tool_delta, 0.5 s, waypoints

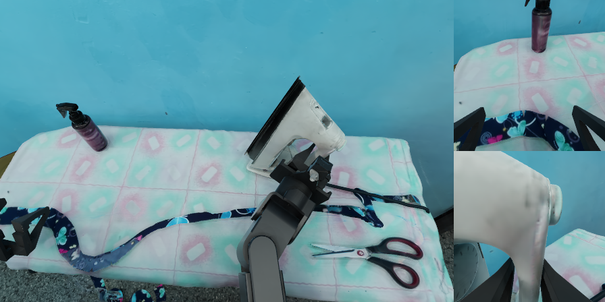R 146 458 276, 58 2 82, 79 25 -56, 26. L -438 479 183, 18 50 85, 98 0 -20, 99. Camera 560, -6 85 53, 100 7 0

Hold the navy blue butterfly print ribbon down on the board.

R499501500500499500524 L500500500500500500501
